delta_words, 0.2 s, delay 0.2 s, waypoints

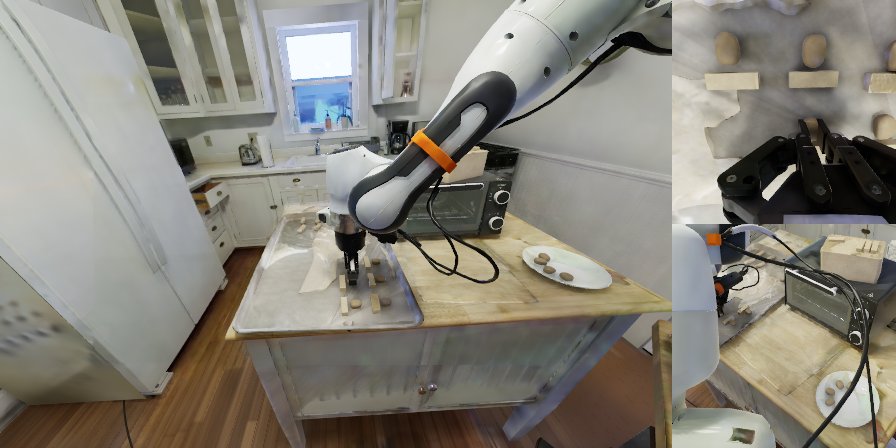R 18 406 437, 0 100 -1, 2 -1 -100, 15. Camera 428, -3 47 88, 100 7 0

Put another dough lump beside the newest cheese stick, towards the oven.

R tipaway 0 open 50
